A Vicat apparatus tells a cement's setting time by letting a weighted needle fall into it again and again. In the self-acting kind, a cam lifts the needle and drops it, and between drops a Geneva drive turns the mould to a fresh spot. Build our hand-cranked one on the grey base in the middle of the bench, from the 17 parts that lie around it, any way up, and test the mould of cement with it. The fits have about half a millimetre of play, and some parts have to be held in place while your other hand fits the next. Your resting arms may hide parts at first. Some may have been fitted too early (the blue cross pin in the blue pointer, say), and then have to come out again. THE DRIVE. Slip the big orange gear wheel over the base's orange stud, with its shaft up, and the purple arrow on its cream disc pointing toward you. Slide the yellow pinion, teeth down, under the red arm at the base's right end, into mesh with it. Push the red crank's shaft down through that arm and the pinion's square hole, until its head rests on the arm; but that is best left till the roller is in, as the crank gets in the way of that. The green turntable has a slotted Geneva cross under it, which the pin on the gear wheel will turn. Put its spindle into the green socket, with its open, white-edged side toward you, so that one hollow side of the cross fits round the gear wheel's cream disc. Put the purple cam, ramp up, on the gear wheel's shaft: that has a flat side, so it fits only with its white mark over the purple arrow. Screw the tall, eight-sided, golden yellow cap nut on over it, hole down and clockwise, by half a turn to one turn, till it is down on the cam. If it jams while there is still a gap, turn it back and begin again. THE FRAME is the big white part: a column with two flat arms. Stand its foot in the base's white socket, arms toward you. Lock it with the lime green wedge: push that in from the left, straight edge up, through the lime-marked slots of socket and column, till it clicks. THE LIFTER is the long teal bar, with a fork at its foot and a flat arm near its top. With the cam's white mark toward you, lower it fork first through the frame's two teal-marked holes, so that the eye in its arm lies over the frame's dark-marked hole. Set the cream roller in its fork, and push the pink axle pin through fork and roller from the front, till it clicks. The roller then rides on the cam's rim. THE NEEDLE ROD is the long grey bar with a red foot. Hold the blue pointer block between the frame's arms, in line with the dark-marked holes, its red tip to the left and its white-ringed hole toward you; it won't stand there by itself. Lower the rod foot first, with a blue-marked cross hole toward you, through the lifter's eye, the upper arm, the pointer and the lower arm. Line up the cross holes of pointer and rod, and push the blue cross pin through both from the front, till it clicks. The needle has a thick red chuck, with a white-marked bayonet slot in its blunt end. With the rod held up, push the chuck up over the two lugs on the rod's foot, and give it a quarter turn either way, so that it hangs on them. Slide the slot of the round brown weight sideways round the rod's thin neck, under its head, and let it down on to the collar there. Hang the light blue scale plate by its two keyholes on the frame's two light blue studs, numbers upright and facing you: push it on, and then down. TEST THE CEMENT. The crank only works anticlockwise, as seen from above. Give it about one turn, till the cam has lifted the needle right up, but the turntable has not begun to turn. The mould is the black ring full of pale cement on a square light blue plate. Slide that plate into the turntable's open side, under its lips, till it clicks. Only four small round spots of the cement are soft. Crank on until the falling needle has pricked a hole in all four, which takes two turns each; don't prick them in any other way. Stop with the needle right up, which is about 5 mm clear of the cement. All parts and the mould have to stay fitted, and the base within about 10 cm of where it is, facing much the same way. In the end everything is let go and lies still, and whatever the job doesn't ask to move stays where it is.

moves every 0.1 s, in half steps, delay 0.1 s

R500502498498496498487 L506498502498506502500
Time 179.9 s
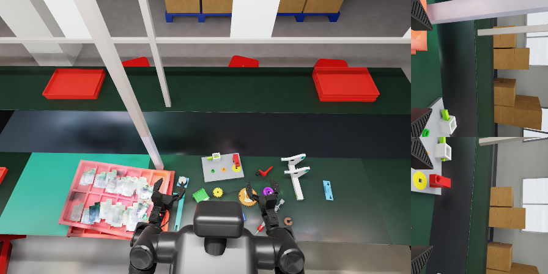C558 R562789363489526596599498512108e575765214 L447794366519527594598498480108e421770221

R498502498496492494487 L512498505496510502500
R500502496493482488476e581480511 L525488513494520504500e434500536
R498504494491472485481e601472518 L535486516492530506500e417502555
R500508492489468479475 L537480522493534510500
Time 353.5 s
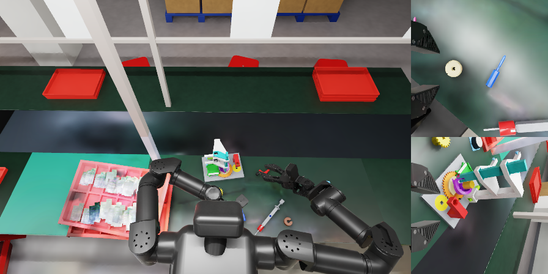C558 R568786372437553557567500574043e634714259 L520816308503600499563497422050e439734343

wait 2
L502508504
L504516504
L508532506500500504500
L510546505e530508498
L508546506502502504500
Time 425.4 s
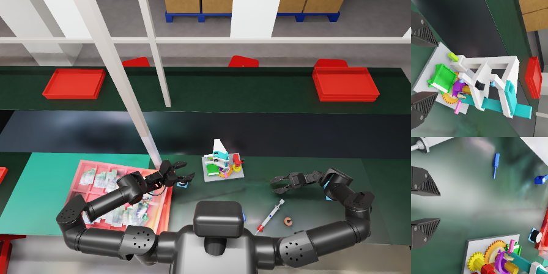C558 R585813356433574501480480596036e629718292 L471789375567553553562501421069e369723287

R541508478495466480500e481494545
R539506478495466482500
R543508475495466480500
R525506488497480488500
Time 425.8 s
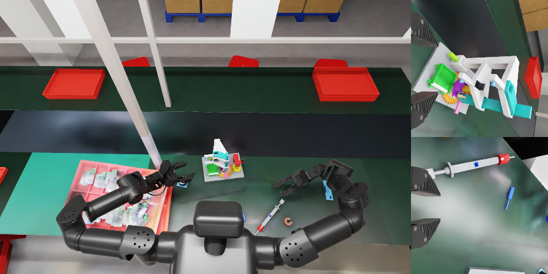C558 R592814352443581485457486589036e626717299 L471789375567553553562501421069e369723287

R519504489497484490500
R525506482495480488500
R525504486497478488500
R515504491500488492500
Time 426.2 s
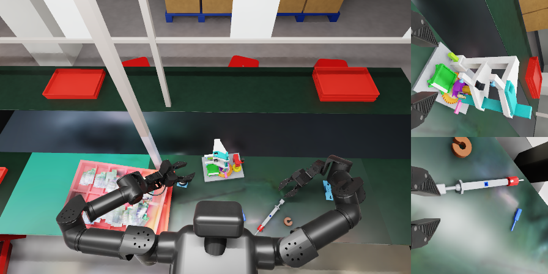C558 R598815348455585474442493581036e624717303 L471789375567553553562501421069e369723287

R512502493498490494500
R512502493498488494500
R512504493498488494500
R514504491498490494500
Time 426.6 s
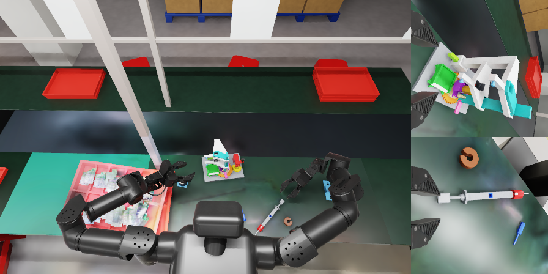C558 R601816346460587470436496576036e623717305 L471789375567553553562501421069e369723287

R514504491500490494500
R514502491500488494500
R506500498500492496500
hold
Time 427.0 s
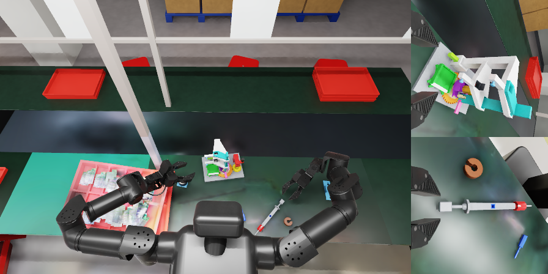C558 R604816344466588467430500571036e622717307 L471789375567553553562501421069e369723287

hold
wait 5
R496504496
R494510492
R485522485
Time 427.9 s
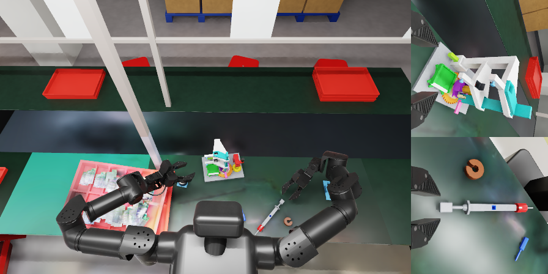C558 R603817344468588466429501570036e622717307 L471789375567553553562501421069e369723287

R481532479
R479534477
R483532479
R487530483
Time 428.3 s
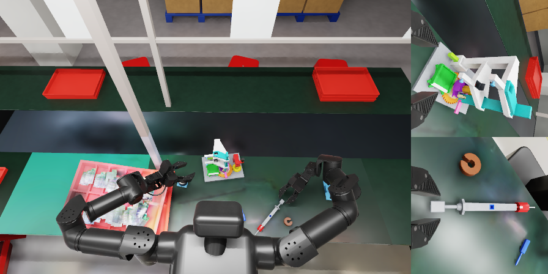C558 R600823341468588466429501570036e622718306 L471789375567553553562501421069e369723287

R489528487
R493516490
R496504496
R498500500500502502464
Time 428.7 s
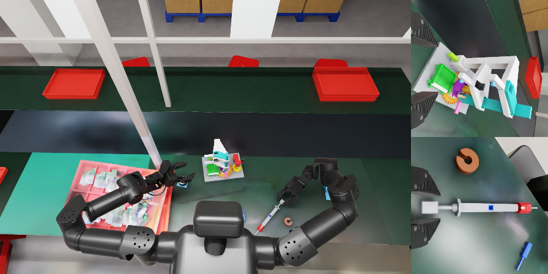C558 R598827338468588466429501570036e622719306 L471789375567553553562501421069e369723287

R500500500500502502464
R500500498500500500474
R500500500500500500480
R500500500500500500480
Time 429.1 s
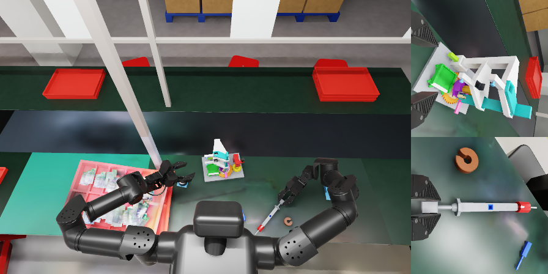C558 R598827338467588466429500570020e622719306 L471789375567553553562501421069e369723287

R502500500500500500480
R500496498
R500490498
R500474500
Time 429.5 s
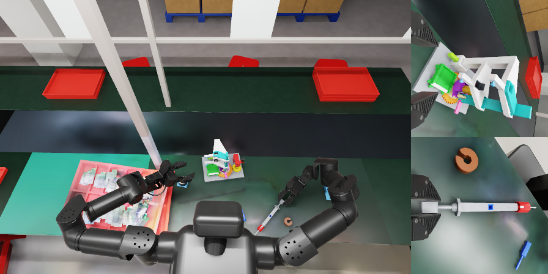C558 R598827338467588466429500570020e622719306 L471789375567553553562501421069e369723287

R500462502
R498450504
R498446502
R498466504
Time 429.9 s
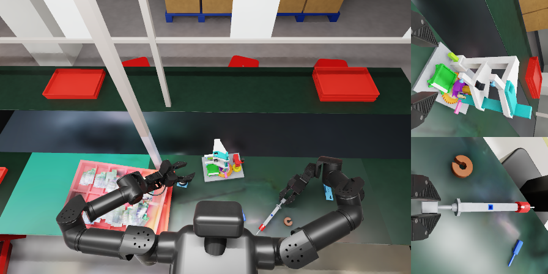C558 R598819338468588466429501570020e625715302 L471789375567553553562501421069e369723287

R498488504
hold
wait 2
L508500492500496498495
L513502483502492498495
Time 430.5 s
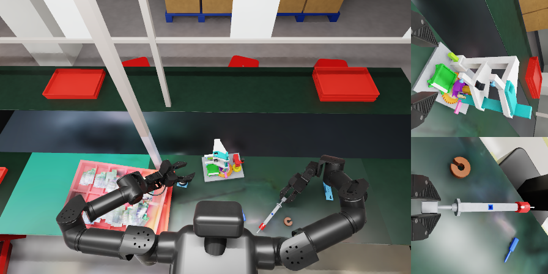C558 R598816338467588466429500570020e626714300 L471789375567553553562501421069e369723287

L532506460506484496490
L545508447510476491492
L556512431507476490488
L554514431505476490492
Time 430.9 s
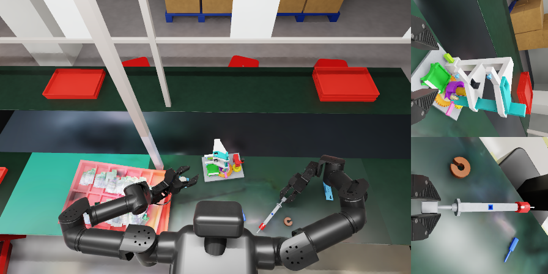C558 R598816338467588466429500570020e626713300 L475788371560547565572504431061e369725286

L543510445502486492495
L541512447504484494492
L543506447510476493493
L543512445502486492494
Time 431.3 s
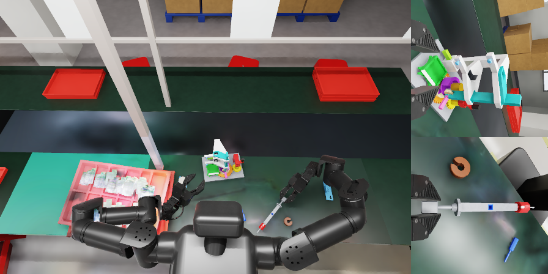C558 R598816338467588466429500570020e626713300 L484789361548538579584505446051e373734294

L539514448502484492491
L543508447508476492493
L541514449504486494495e551582519
L537514454504484494500e556588499
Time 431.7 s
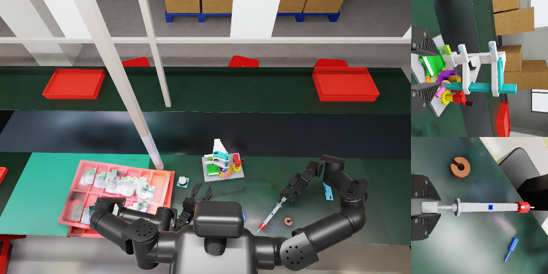C558 R598816338467588466429500570020e626713300 L492790351538531587591502459042e384749304

L537508452508474494500
L539510454506484494500
R492494500504498502490 L519508479502494498500e522544469
R484488503508494502490 L502504498e494522460
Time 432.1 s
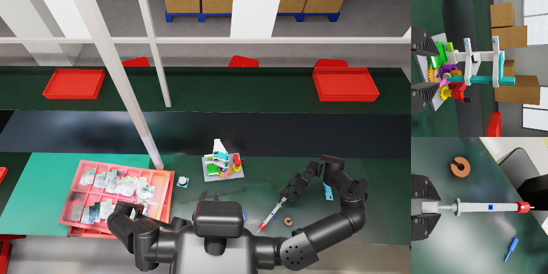C558 R598816338467588466429500570020e626713299 L499791343528525592596501471041e395764304

R467476510516484505490
R451464515525478509490
R441456516529476508490
R441454516531474508490 Le490510465
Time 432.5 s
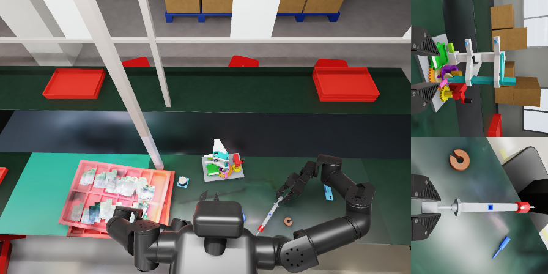C558 R591812339468591473421490560020e629712294 L499791343527526593596501472041e395767299

R437452516531472510490 Le489514457
R439454514531474510490 L496504500
R441454514531474508490
R441454514531474508490
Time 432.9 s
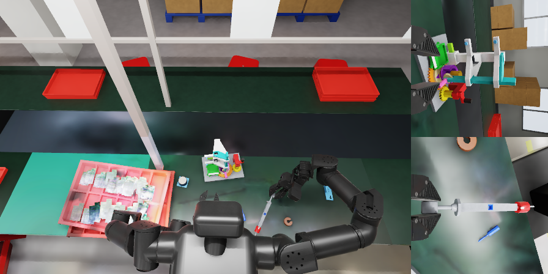C558 R579803341467593487412474540020e631711287 L499791343527526593596501472041e394768295

R439454514531472508490 Le492510460
R441454512531472508490 Le491510456
R441454512531474508490 L496502500
R441454512529474508490
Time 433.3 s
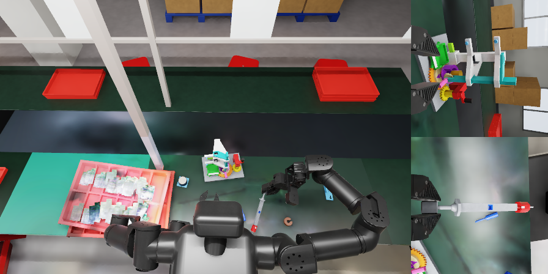C558 R567794344463593500408463516020e632711284 L499792342527526593596501472041e393769291

R441454512529472508490
R443456511530472506490 Le494506468
R441456512530474506490 Le494508464
R441454512529474508490 L496502498
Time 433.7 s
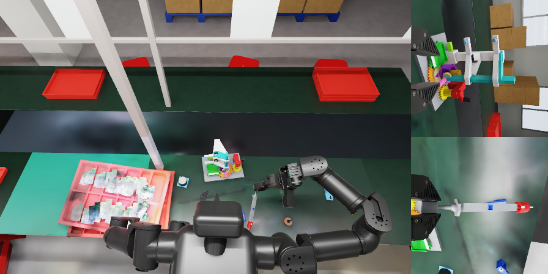C558 R555786346457589512410458490020e632709283 L499791343527525593596501471041e393770288

R443454511529472508490
R443456511530472506490
R440456510530474506490
R440454510528474506490 Le496506472
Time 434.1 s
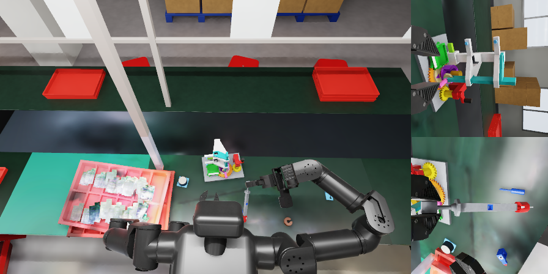C558 R543777348449583521417458464020e632707284 L499791342527526593596501472041e392770286

R440454510528472506490 Le498506470
R440456510531472508490
R442456509531472508490
R442456507528474506490
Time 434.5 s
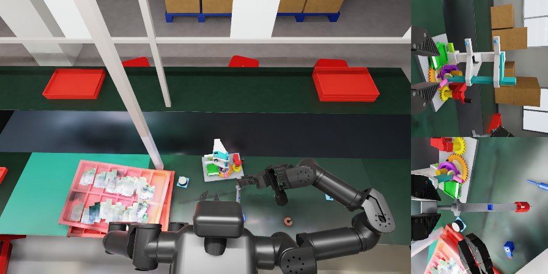C558 R533769350441576527427463443020e631705286 L499791342527526593596501472041e392771283

R440456510528474506490
R440456508528472506490 Le499504476
R442458507528472506490 Le499504476
R442458505528474506490
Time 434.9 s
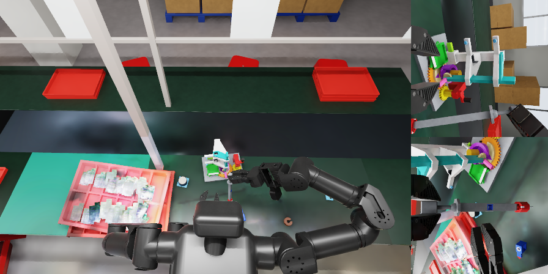C558 R519759352431566529443475421020e630702290 L499791342527526593596501472041e392771282

R446462505526476506490
R454468505522478507490
R462476504518484505490
R478486501510490501490
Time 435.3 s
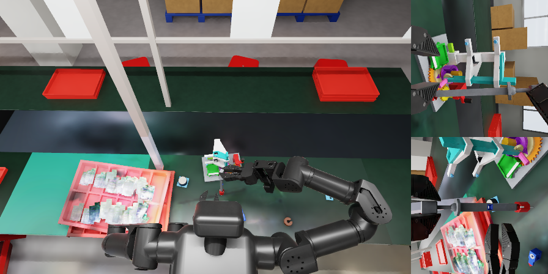C558 R510753353424558529457487411020e628700293 L499791342527526593596501472041e392771281

R482488499506492502490 Le501504480
R482486503508492502490 Le501504478
R482486503510492501490
R484488503508492502490
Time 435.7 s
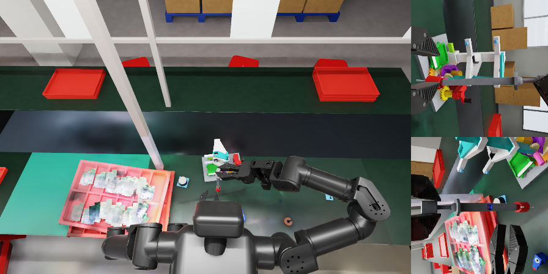C558 R506750354421555527463493407020e627699295 L499791342527526593596501472041e392772278

R484490501506492502490
R486490503506494502490
R486490503506494502490
R486490503506494502490
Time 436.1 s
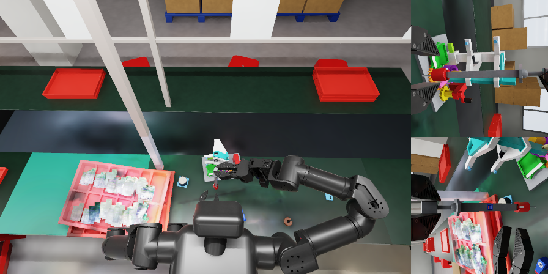C558 R503748354419552526468498405020e626698297 L499791342527526593596501472041e392772278

R492494502
R498496502 Le499502488
Le499502488
hold
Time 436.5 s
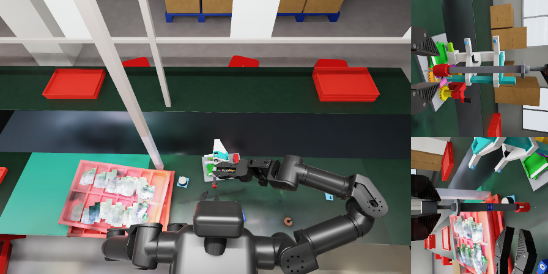C558 R502747354418552526470499405020e626698297 L499791342527526593596501472041e392772277

hold
hold
hold
hold
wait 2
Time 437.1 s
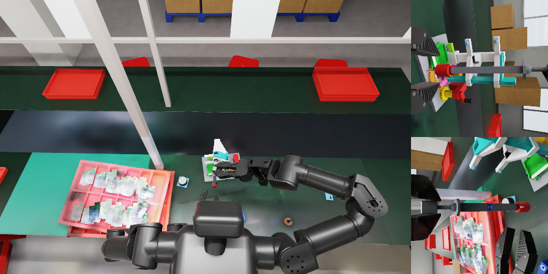C558 R502746354418551526470499405020e626698297 L499791342527526593596501472041e392772276

hold
L502502508
L505504514500500498500
L510510529
L512512537500502498500
L506506530
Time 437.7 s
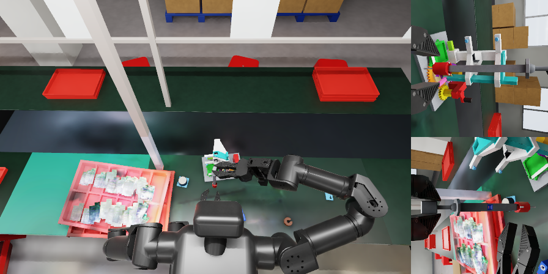C558 R502746354418551526470499405020e626698297 L500792345528526592596499471041e394773277

L504504526
L505506524
L503506522
L503506516e508506496
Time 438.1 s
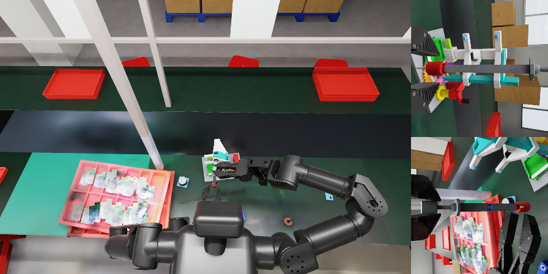C558 R502746354418551526470499405020e626698297 L502794350529526592596499470041e395774280

L503504514e508506496
L501506514
L503506516
L503504516
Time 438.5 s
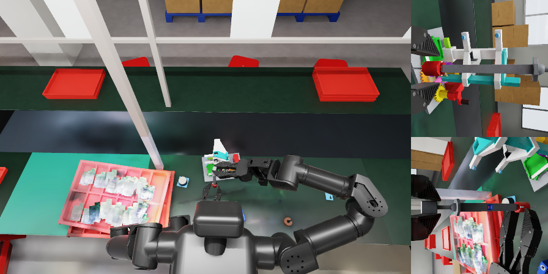C558 R502746354418551526470499405020e626698297 L503794353529526592596499470041e396775279

L501504510
L500502504
L500502502500500500460
L498502502500500500460
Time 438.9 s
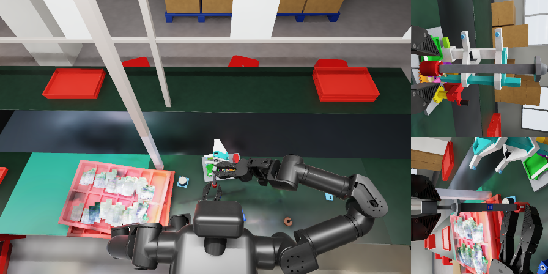C558 R502746354418551526470499405020e626698297 L503795355529525592596499471041e397775280

L498502502500500500470
L498502502500500500477
L498500502500500500477
L498500502500500500477
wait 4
L500498500
hold
L500498500502504500490
L500498500502508500490
